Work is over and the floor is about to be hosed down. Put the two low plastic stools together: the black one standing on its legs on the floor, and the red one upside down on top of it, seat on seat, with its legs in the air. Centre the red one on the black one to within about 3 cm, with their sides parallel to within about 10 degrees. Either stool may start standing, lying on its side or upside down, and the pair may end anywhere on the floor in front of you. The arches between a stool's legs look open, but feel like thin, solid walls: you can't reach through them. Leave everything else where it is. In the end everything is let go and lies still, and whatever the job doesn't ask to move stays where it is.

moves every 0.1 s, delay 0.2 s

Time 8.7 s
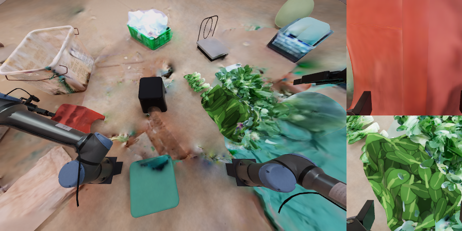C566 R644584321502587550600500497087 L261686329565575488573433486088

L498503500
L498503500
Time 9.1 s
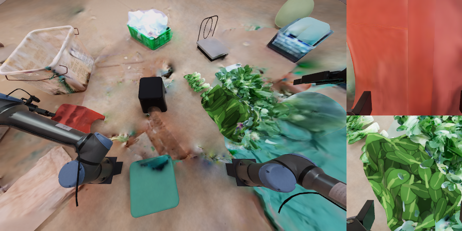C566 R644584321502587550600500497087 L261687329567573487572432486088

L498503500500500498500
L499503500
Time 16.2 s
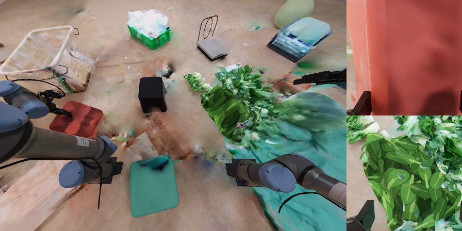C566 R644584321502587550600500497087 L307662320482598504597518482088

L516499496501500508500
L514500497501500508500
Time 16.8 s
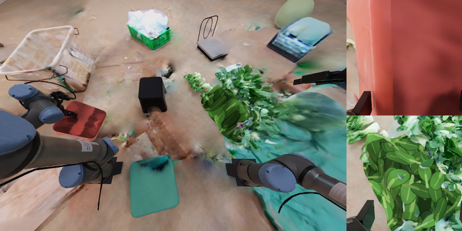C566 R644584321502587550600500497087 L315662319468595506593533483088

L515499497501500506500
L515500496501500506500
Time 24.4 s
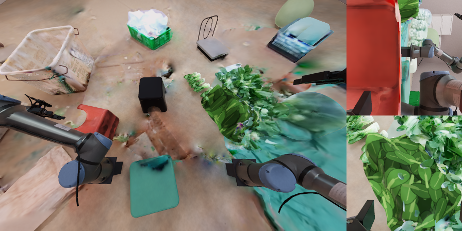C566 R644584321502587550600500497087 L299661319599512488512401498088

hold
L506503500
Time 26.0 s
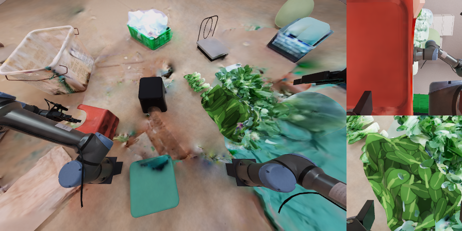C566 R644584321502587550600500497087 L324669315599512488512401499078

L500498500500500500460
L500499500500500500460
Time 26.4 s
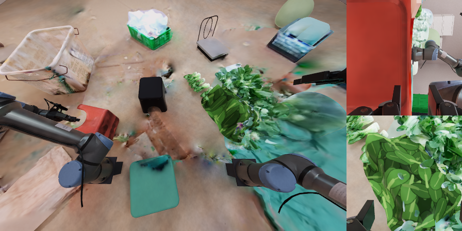C566 R644584321502587550600500497087 L324669315599512488512401498023

L500499500500500500495
L500499500500500500495
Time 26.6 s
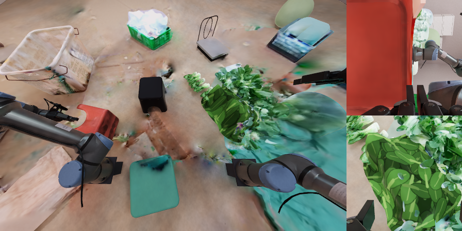C566 R644584321502587550600500497087 L324669315599513488512401498005

L500499500500500500495
hold
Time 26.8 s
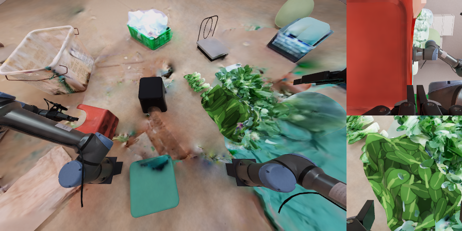C566 R644584321502587550600500497087 L324669315599513488513401498005

L500490500
L500481500
L502461501501501501495
L504448501502502502495
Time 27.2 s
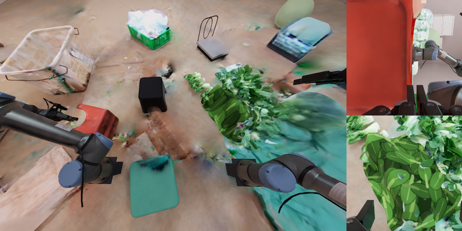C566 R644584321502587550600500497087 L324667315599513488513401498005

L512443504507506507495
L517447506510509510495
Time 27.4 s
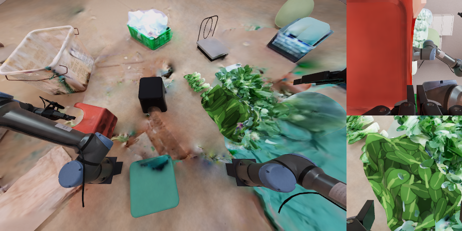C566 R644584321502587550600500497087 L324660315598513488513401498005

L522454508513512513495
L521458507513512512495
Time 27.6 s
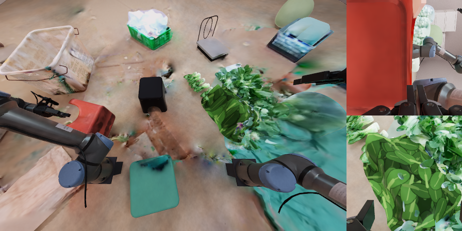C566 R644584321502587550600500497087 L326649316597518485517402493005

L521462508513512512495
L520464508513512512495
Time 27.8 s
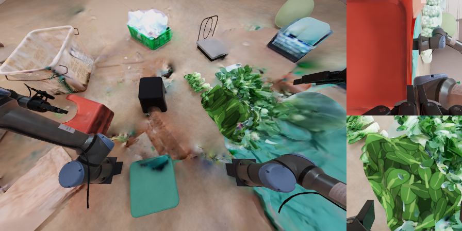C566 R644584321502587550600500497087 L330641317594527480524404484005

L521466509513512513495
L520467508513512513495
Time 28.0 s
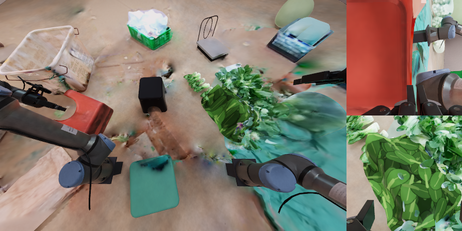C566 R644584321502587550600500497087 L334634318590536475529408474005

L520468509513511513495
L520469508513511512495
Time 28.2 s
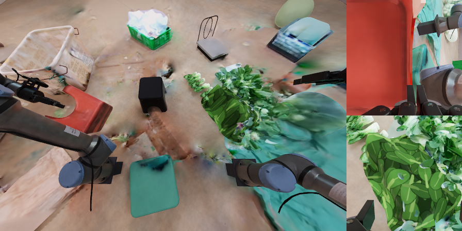C566 R644584321502587550600500497087 L338628320585545472534413464005

L521470509513512512495
L520470508513512512495
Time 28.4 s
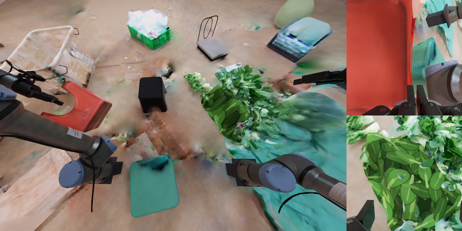C566 R644584321502587550600500497087 L341622321579554470538419455005

L520471509513512513495
L520471509513512513495
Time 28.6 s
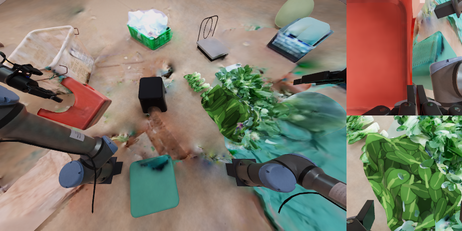C566 R644584321502587550600500497087 L345616323573562469540426446005

L520472510513512513495
L519472509513512512495
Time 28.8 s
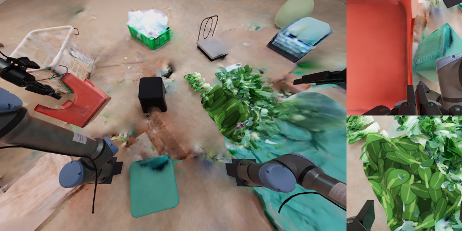C566 R644584321502587550600500497087 L349611324565570469541434437005

L519472509513511512495
L519472510513512512495
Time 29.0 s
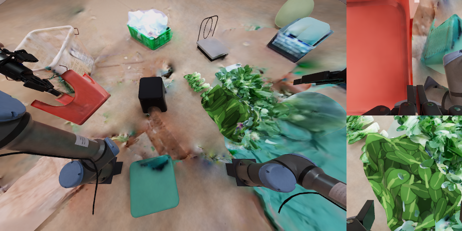C566 R644584321502587550600500497087 L353605326555578471541445427005

L520473510513512513495
L520473510513512513495
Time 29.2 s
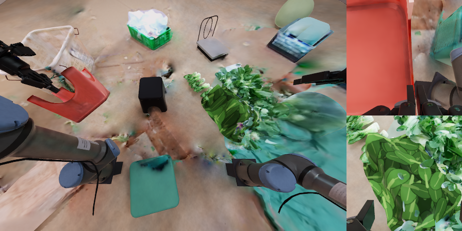C566 R644584321502587550600500497087 L356601327549583473540451422005

L513483507509507508495
L505492504504503503495
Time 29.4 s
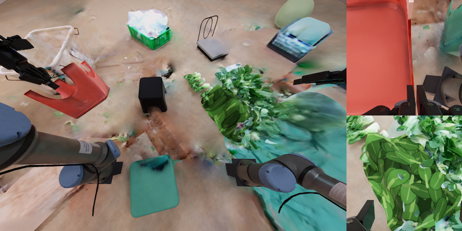C566 R644584321502587550600500497087 L360596329540588477537461416005

hold
hold
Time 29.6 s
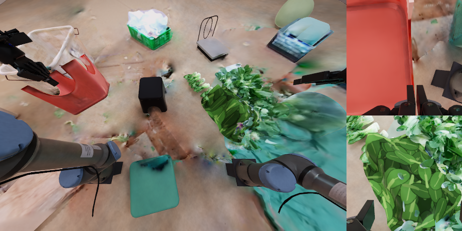C566 R644584321502587550600500497087 L362593330535591480535467412005

L499501502
L499501502
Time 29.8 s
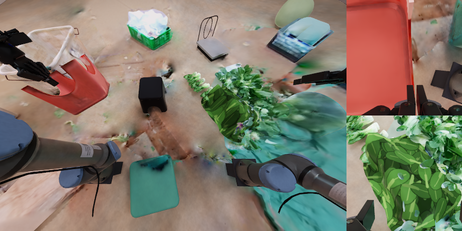C566 R644584321502587550600500497087 L362593330535591480535467412005

L499500502
hold
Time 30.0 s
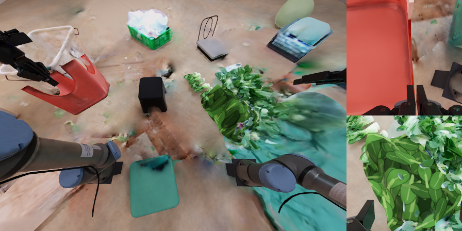C566 R644584321502587550600500497087 L362593330535591480535467412005

hold
hold
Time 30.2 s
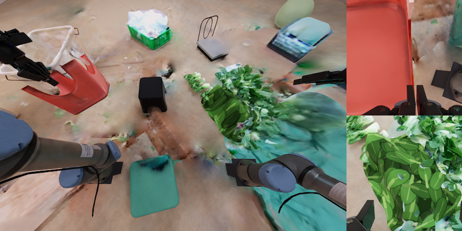C566 R644584321502587550600500497087 L362593330535591480535467412005

hold
L502502503500501501495
L509508512501503503495
L520516526502505506495
L533524539503508508495
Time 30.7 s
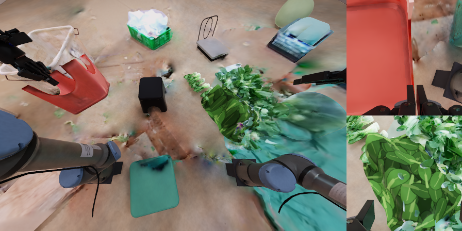C566 R644584321502587550600500497087 L362593331534592480534468412005

L548530548504510510495
L563534553506511511495
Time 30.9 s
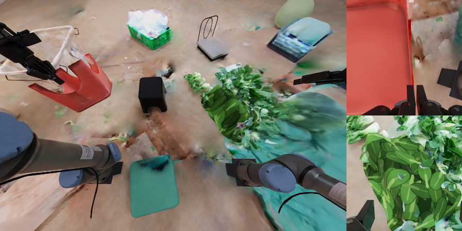C566 R644584321502587550600500497087 L368597338528594480532471410005

L580537554508512512495
L593537551510512511495
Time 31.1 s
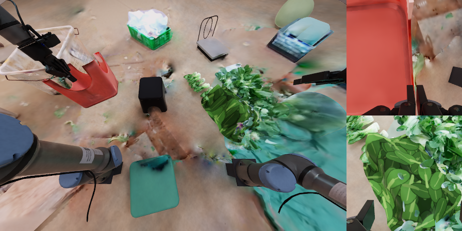C566 R644584321502587550600500497087 L378603347521596482527476407005

L605537543511512509495
L611535533512511507495
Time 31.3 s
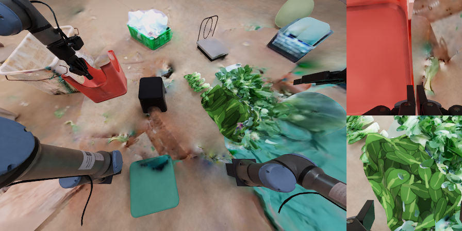C566 R644584321502587550600500497087 L390608355514598485523482404005

L612533522512510505495
L605528511511509504495
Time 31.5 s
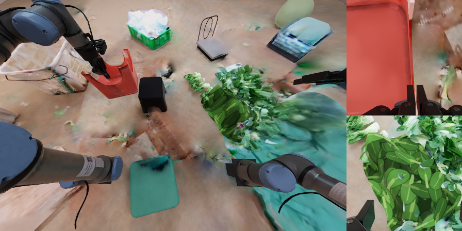C566 R644584321502587550600500497087 L410615363508599491516490402005

L591523502509508502495
L571517497507506501495
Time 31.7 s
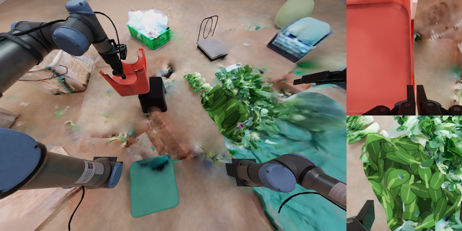C566 R644584321502587550600500497087 L430620366505600499510498401005

L544511497505504500495
L519505499
